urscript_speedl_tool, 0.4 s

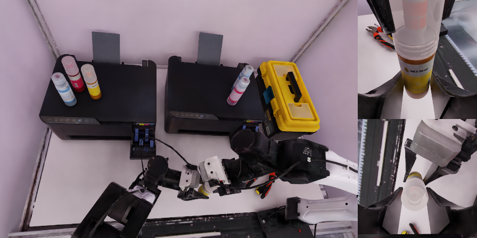R 187 587 134, -60 78 -16, -26 -1 97, 37. L 192 680 134, 98 0 -19, -19 0 -98, 36. Camera 821, 13 86 50, 99 -15 0

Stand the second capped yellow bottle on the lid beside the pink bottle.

speedl(in_tool([-0.003, -0.001, 0.002, -0.50, 0.00, 0.64]), a=5) # right
rq_move(255) # right
speedl(in_tool([-0.001, 0.002, -0.002, -0.02, 0.00, 0.00]), a=5) # left
rq_move(255) # left
